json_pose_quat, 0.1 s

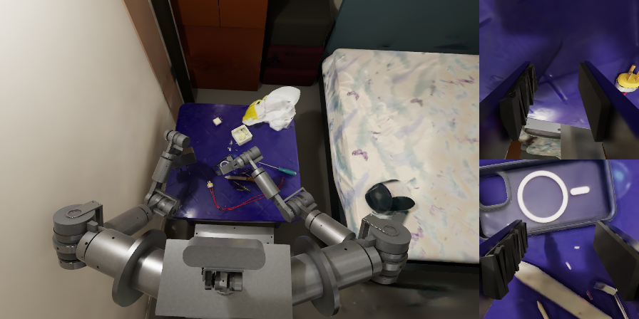R 508 38 65, 31 19 -93, 52 -85 1, 47. L 437 293 103, -29 -11 -95, 35 -94 0, 30. Camera -28 -27 1398, 40 1 -92, 5 -100 1
{"right": {"position": [0.508, 0.038, 0.065], "rotation": [0.048, -0.945, -0.268, -0.179], "gripper": 0.047}, "left": {"position": [0.437, 0.293, 0.103], "rotation": [0.028, 0.972, 0.175, -0.157], "gripper": 0.030}}

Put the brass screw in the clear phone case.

{"right": {"position": [0.525, 0.001, 0.053], "rotation": [0.042, -0.944, -0.290, -0.148], "gripper": 0.046}, "left": {"position": [0.437, 0.292, 0.103]}}
